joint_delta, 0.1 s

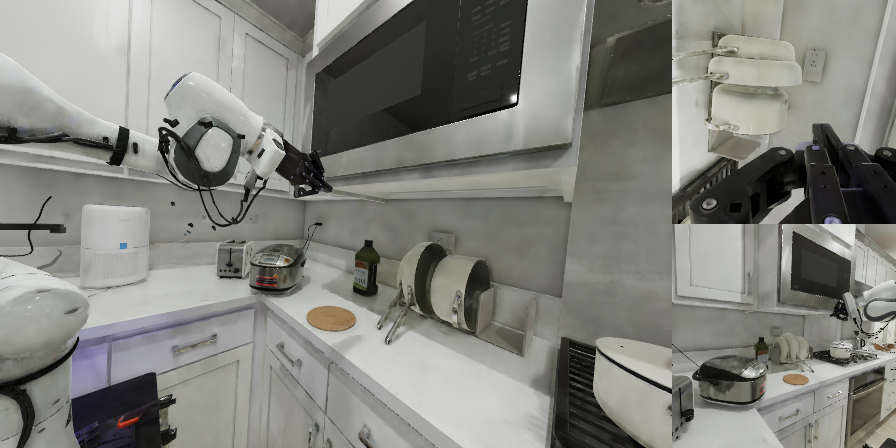R joints 24 -51 -41 -141 -32 167 83, 503 -188 455, 94 0 -34, 34 10 94, 0. Camera 136 -618 381, 69 72 -3, 72 -69 7

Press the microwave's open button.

R542502441542510520455499
